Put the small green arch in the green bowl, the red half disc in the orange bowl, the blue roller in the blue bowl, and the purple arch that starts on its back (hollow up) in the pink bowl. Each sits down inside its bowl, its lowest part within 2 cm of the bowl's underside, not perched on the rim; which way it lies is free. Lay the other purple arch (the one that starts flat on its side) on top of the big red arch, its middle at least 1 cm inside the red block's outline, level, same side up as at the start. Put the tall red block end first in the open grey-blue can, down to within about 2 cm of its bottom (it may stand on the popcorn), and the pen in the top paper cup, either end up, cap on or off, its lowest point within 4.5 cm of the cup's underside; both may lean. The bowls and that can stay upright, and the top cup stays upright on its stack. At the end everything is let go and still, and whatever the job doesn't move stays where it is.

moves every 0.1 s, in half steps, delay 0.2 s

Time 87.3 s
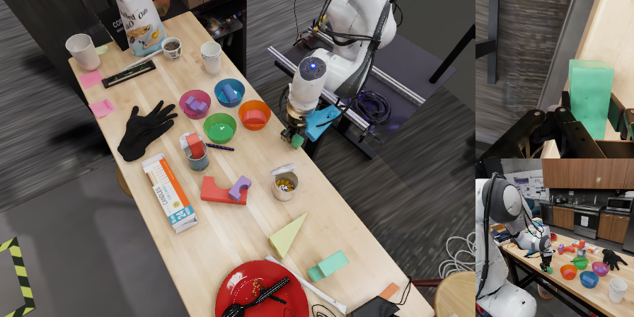C562 R551735394500600500432500427035e605599470

R496492495499500498470
R496480495499500498470
R499458496
R501438497
R504426501
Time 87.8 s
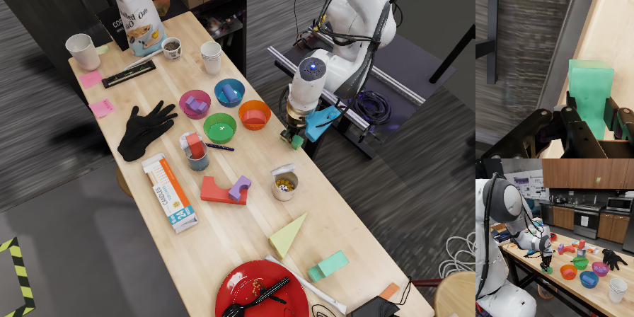C562 R550735393499600500432499427030e605599470

R506422505
R509436508
R510454512
R512470511
R512478511
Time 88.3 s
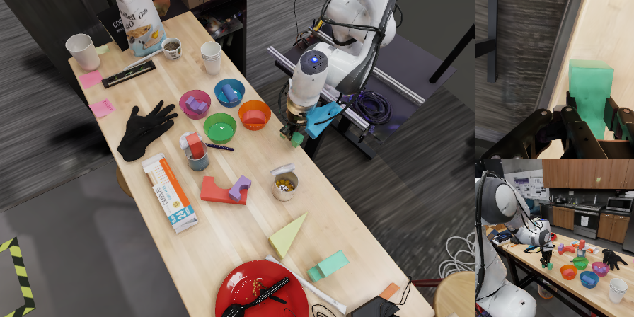C562 R549727392499600500431499427030e608598473

R512482511
R512482511
R509482508
R506486506
R504492505
